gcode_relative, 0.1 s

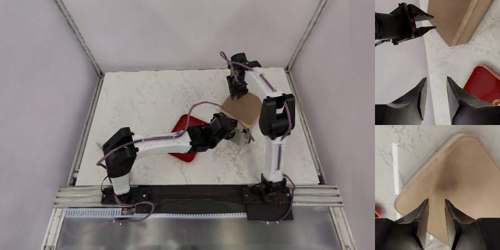R 462 -208 107, 37 4 -93, 17 -99 2, 24. L 277 -120 200, 72 -51 -47, -50 9 -86, 29. Camera -190 -5 945, 50 4 -86, 0 -100 -4

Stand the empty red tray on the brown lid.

T1 G91 G1 X-16.2 Y9.3 Z0.0 A-2.0 B0.0 C8.0 S24.0
T2 G91 G1 X-1.7 Y26.2 Z2.4 A-3.3 B2.8 C4.5 S30.0
